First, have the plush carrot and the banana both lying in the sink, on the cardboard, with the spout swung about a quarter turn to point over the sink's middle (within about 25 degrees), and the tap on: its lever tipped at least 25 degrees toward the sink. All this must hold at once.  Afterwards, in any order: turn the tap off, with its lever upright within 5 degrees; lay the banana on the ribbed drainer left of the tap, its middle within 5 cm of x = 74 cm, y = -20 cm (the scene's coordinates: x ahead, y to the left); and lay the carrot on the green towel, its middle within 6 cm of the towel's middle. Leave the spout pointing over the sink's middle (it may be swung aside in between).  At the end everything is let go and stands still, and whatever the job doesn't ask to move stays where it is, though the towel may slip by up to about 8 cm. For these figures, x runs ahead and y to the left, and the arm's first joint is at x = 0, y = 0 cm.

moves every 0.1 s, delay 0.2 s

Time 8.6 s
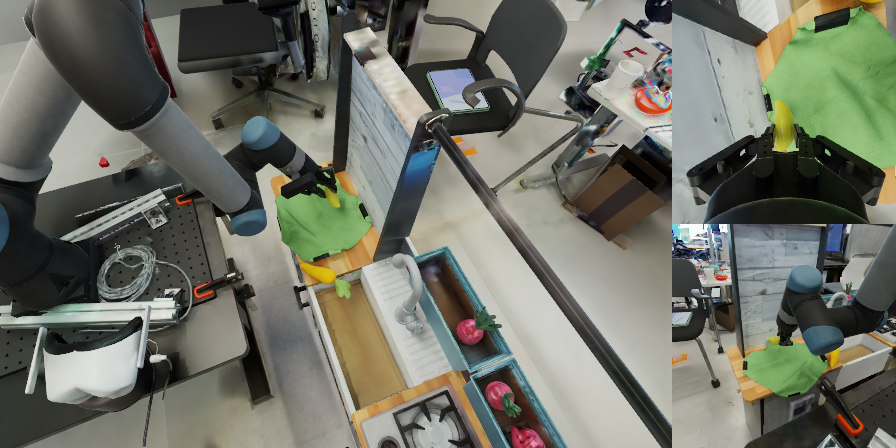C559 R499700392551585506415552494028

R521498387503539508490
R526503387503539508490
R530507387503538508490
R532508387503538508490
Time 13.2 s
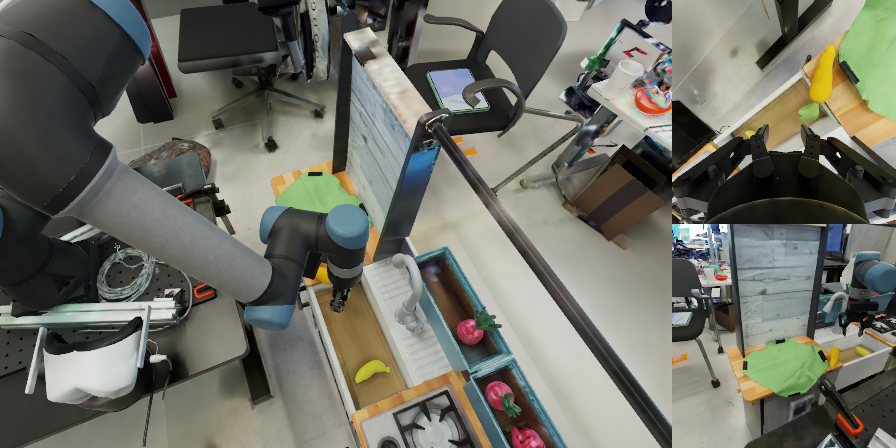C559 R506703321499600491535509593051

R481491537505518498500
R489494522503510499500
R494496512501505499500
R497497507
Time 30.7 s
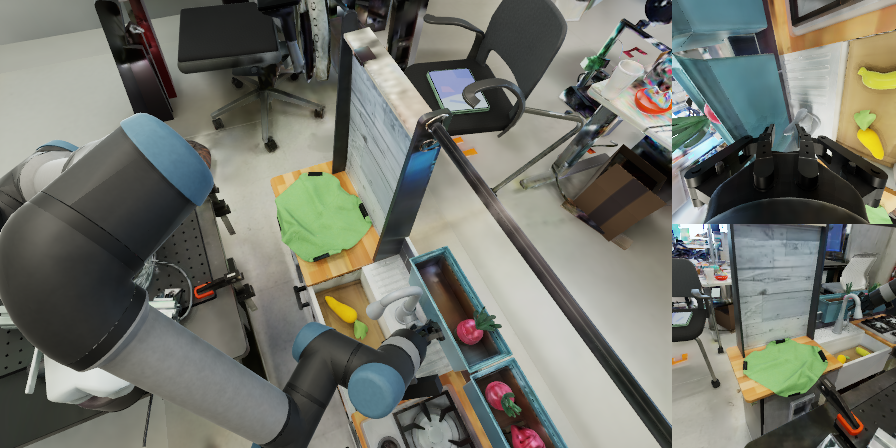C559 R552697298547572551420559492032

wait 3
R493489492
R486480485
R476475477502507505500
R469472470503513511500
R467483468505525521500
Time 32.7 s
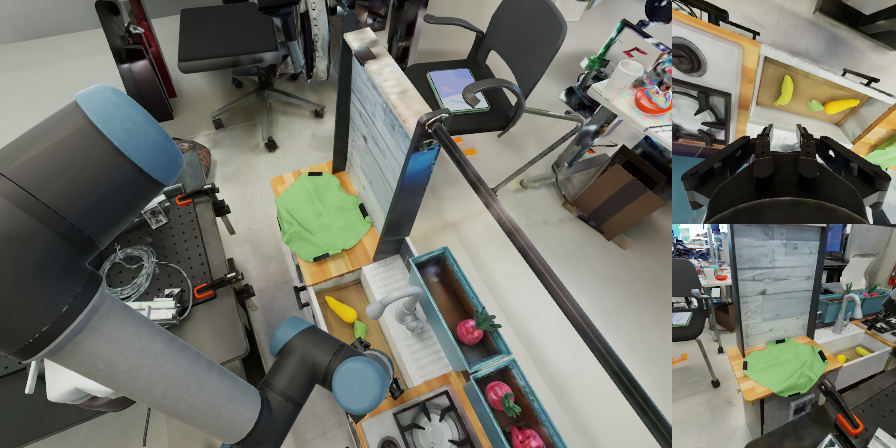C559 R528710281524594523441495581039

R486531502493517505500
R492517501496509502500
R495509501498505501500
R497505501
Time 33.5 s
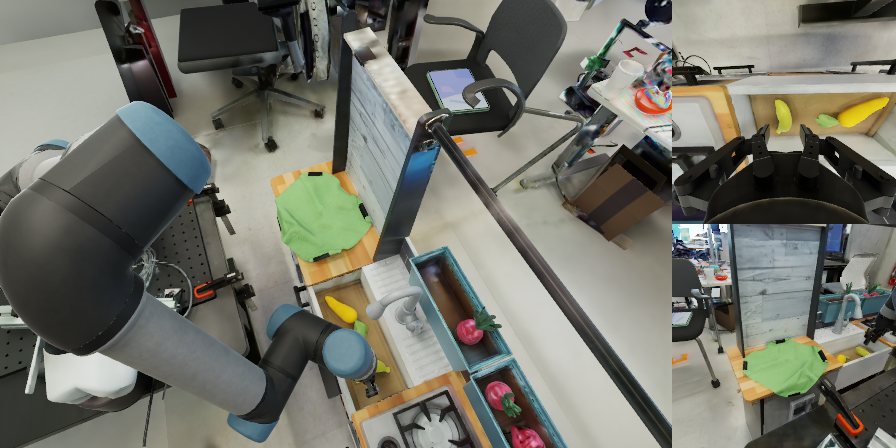C559 R521724281520598507468500595048

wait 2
R500514500499494500500
R500530499498489499500
R502541500498489499500
R505547500498490499500
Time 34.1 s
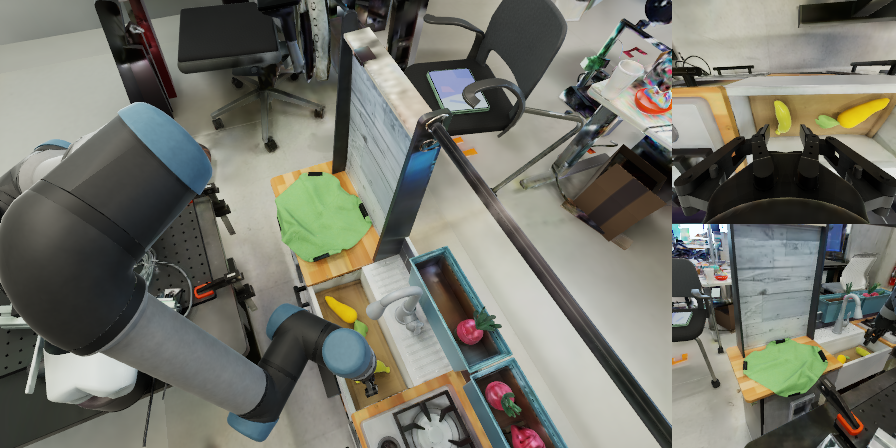C559 R521725281519598507467500594048

R506543500499493499500
R507538501499496499500
R506526501
R505516500
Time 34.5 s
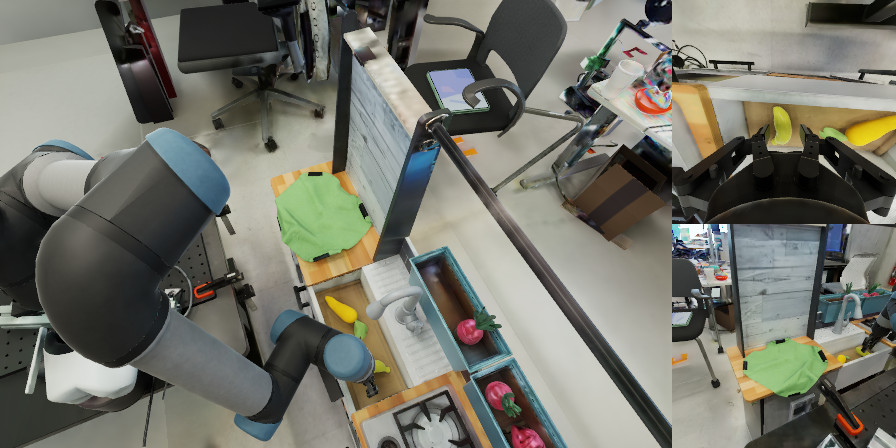C559 R521736281519598507459502591048

R503508500500499500460
R503503499500500500460
R502500499500500500460
hold
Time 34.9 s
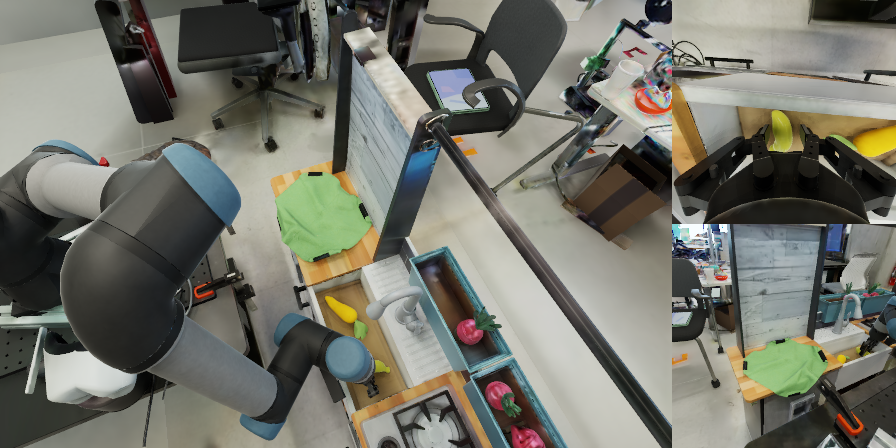C559 R522741282520598507458502591048

R500498500500500500461
R499499500500500500472
R499499500500500500473
R499499500500500500474
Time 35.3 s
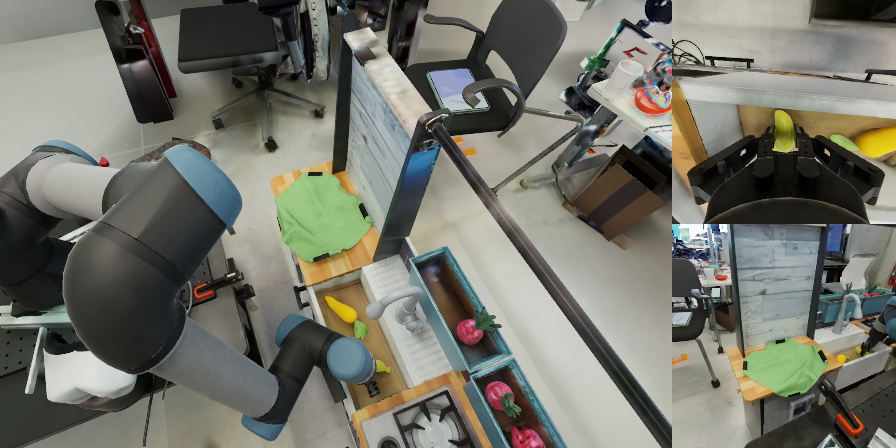C559 R523741281520598507458502591027

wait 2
R499486500
R499473500
R500453500
R500436499
R496429506501502499490
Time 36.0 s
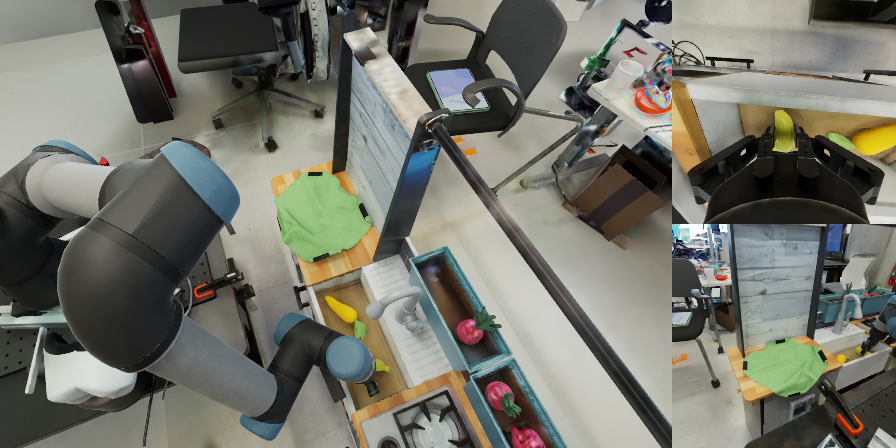C559 R522739282519598507458502591026

R491427513501503498490
R480440532503508496490
R470454549504511494490
R466470570504512494490
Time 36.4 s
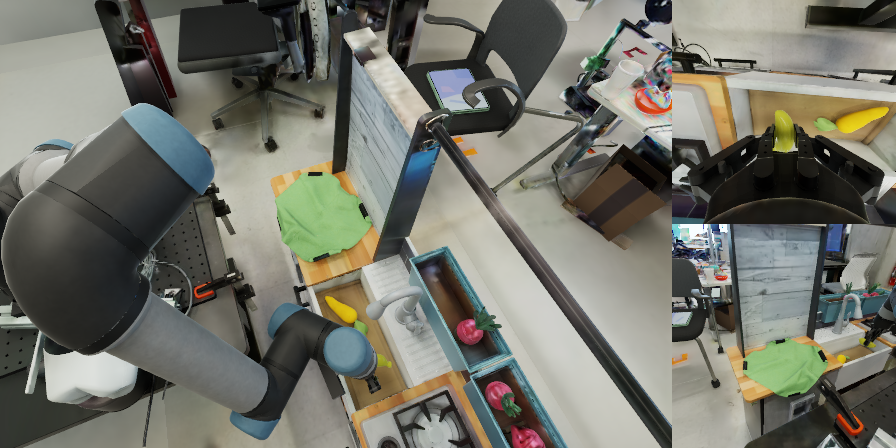C559 R521723283520598507459502591026

R465480585504512494490
R469487596502509497490
R474491603501506499490
R489493596501503499490
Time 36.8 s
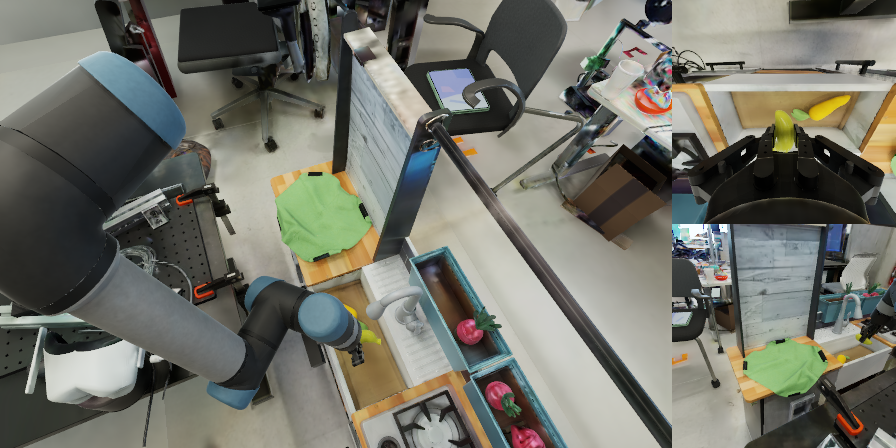C559 R514715298525597508467501595026

R503495588
R529496569501501497490
R551497553501500496490
R567499537501500494490
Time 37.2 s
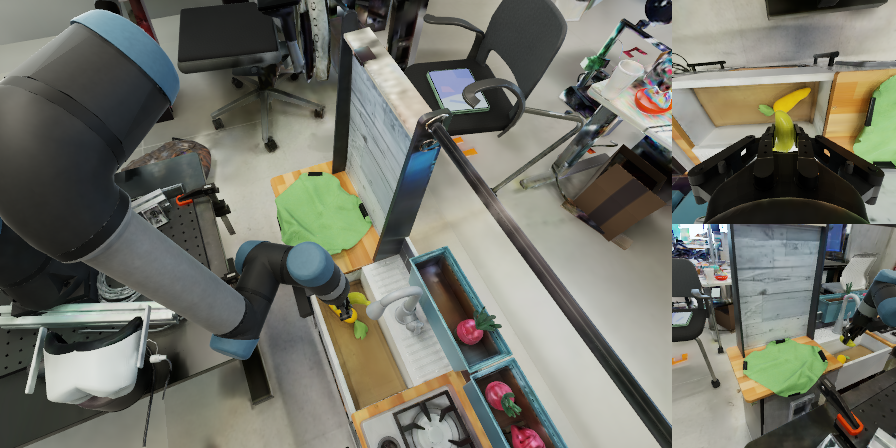C559 R510713321526596508471500596026

R576502527502500494490
R567508518501500494490
R555514511501500496490
R540519506501500497490
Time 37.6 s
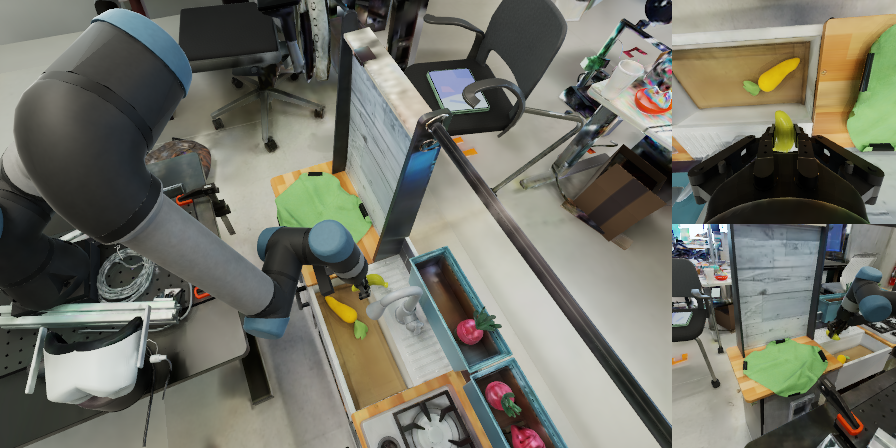C559 R521712331529595509471500596026

R528524502
R517520501501500499518
R510515500500500500518
R506509500500500500518
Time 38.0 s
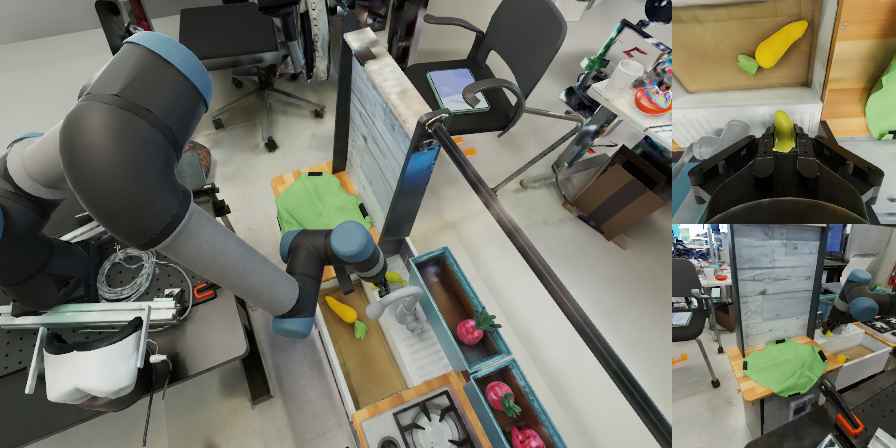C559 R535716333532594510471500596026

R503505500500500500518
R502503500500500500518
R501503500
R501502500
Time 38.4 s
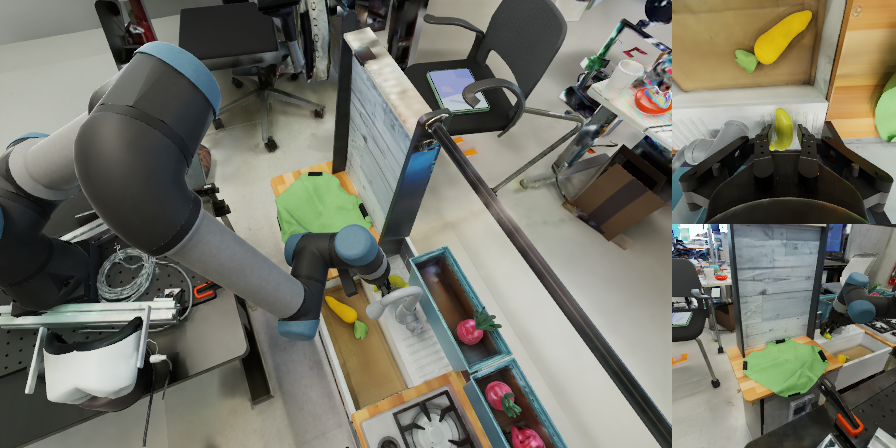C559 R536718333533594510471500596042

hold
hold
hold
R491487500
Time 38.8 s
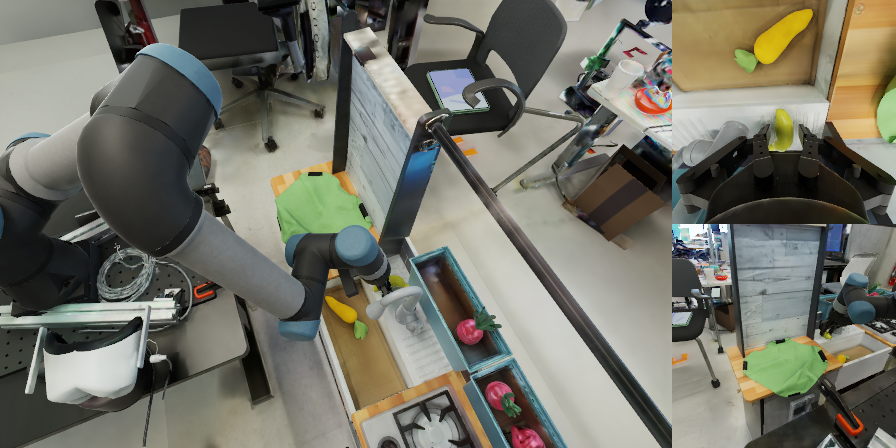C559 R536719333532594510471500596044

R482473500
R463469496
R447468491
R440483483500513503500
R437498477500526506500
R449511475500542510500
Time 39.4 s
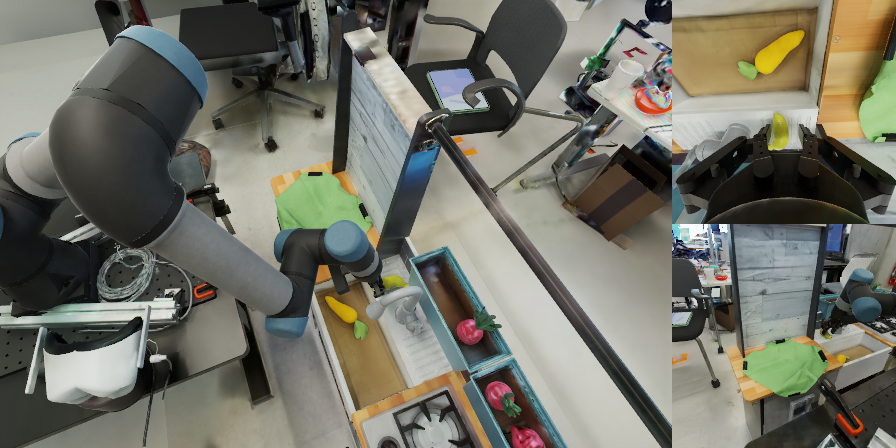C559 R529714333532594510471500596044

R461520474500554513500
R472524475500561515507
R479526477500565516507
R483528479500565516509
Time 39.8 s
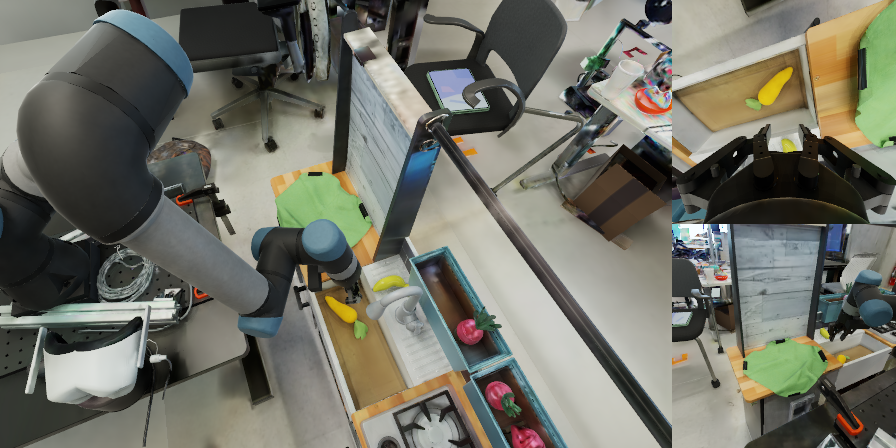C559 R517715328528596503494499600044

R486528480500565516509
R490521485500549512505
R493514490500533508500
R496507494500519505500
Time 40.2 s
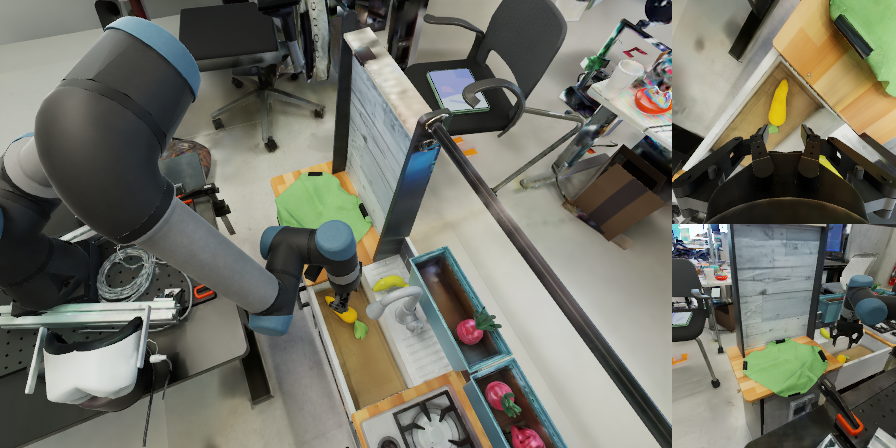C559 R512722322511599492551502586052

R497503497500509502500
R498501498500504501500
R499500499
R499500499
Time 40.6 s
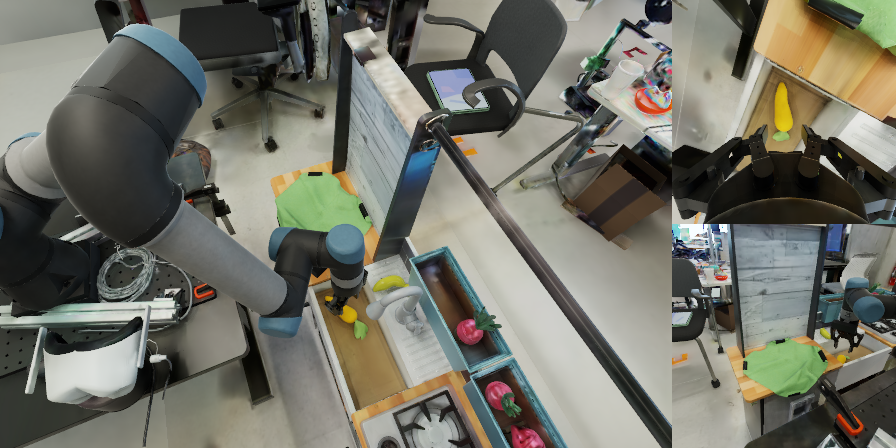C559 R511725321504599490568505573053

hold
hold
hold
R501516496500498500500
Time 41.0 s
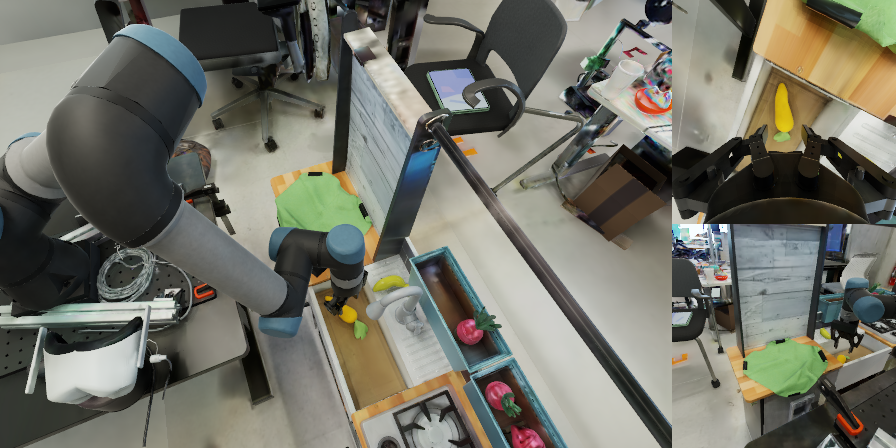C559 R510725321503599490569505572053

R502532494500497500500
R502543493
R503549493
R503546494
R502540496
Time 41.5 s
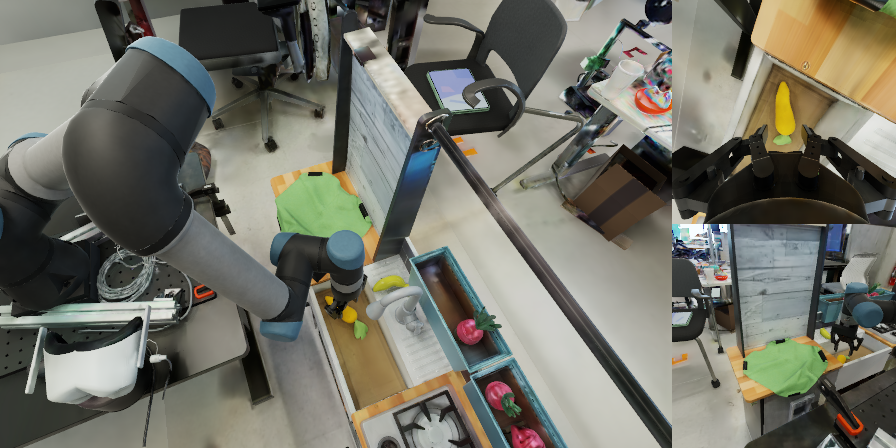C559 R511731319503599490568505573053

R502528497500499500460
R501517499500499500460
R501508499500500500460
R501503500
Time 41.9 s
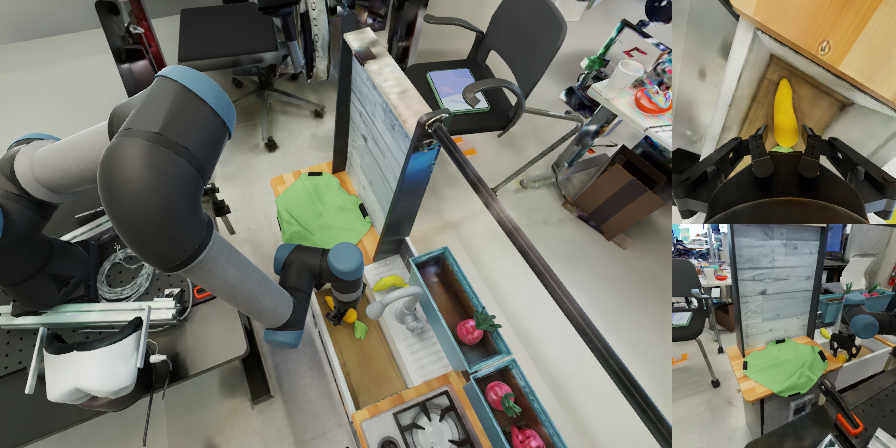C559 R511740318503599490567505574053

R501501500500500500460
R501500500500500500469
R501500500500500500471
R501500500500500500471
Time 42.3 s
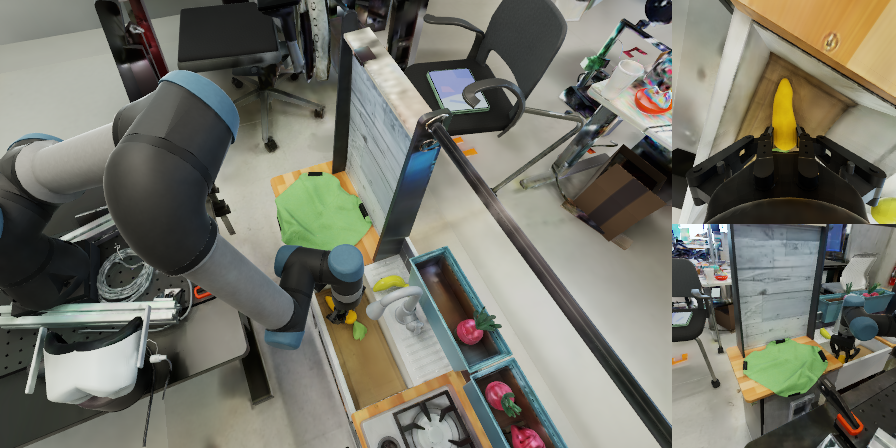C559 R511742318503599490567505574029

R501487500500500500471
R500475500
R501453499
R501434499
R500419500
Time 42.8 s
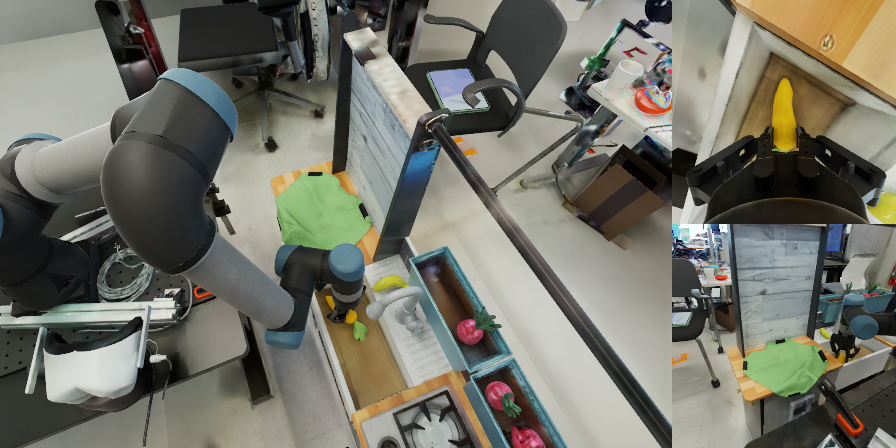C559 R511740318503599490567505574029

R500410501
R496414513
R493421525
R486441549
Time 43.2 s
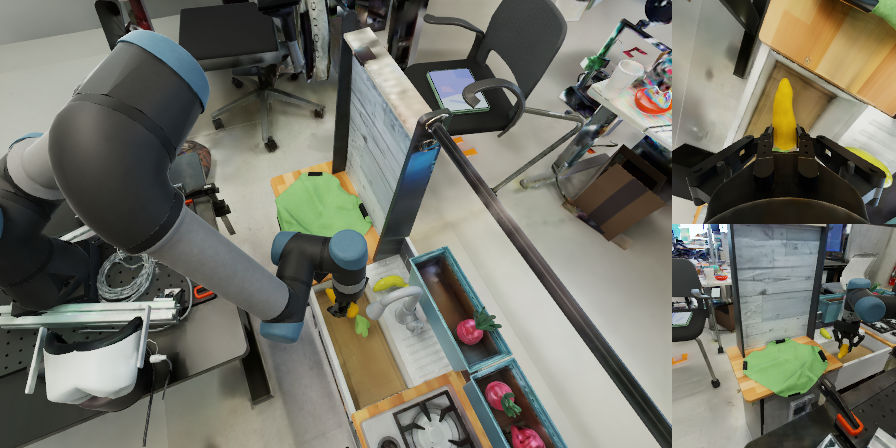C559 R511723318503599490567505574029

R481458569
R476474586
R473484597
R471490604
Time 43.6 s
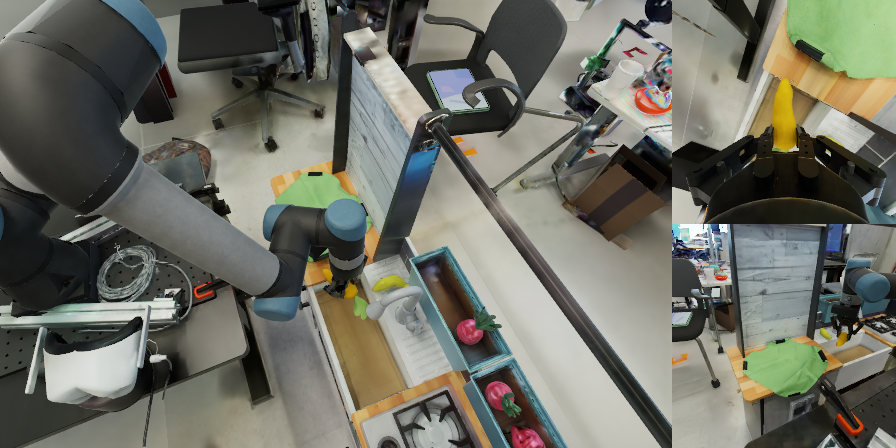C559 R509708327503599490567505574029

R470493607
R469495609
R469496609
R470496605
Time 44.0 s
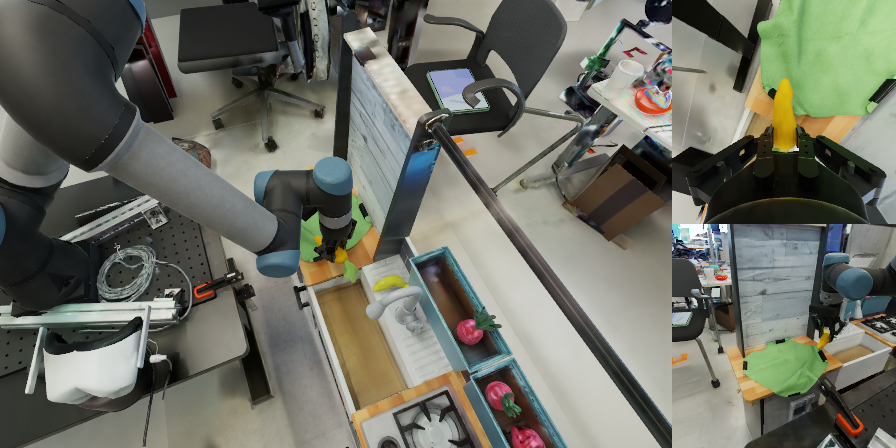C559 R503706351503599490567506574029

R472496600
R477505582
R481515565
R487527544
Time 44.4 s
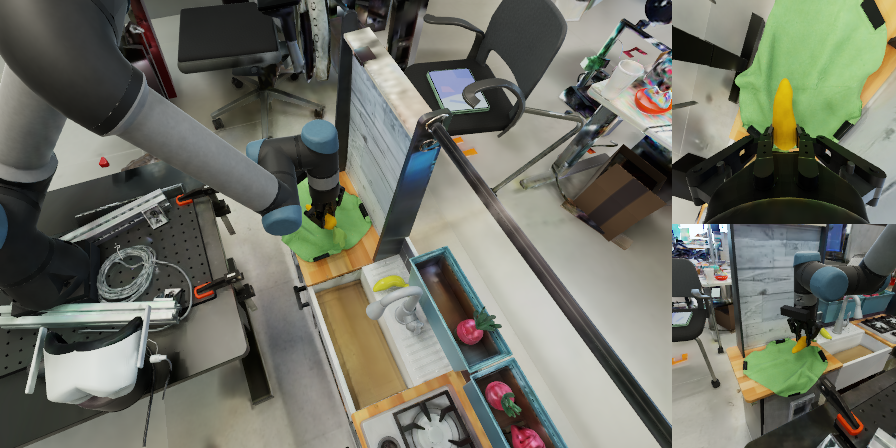C559 R496705376503599490567506574029

R492536527
R496537515
R498536508
R499526505500500500533
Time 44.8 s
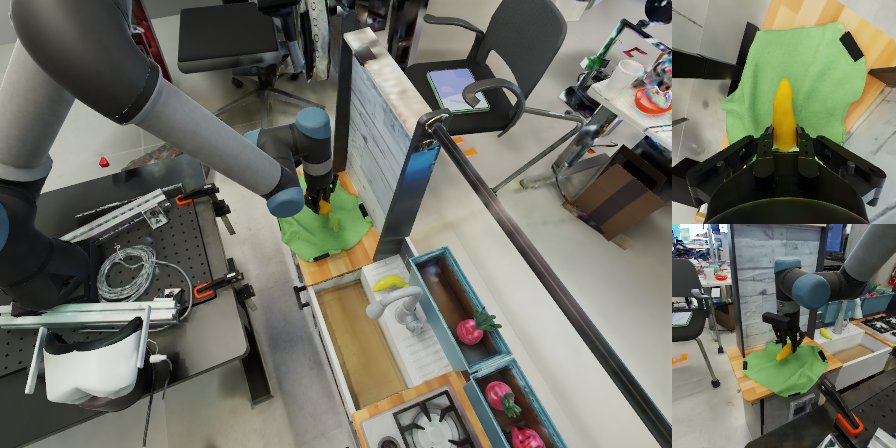C559 R493710388503599490567506574029

R499517503500500500533
R499509503500500499533
R499504502500499499533
R499501502500499499530
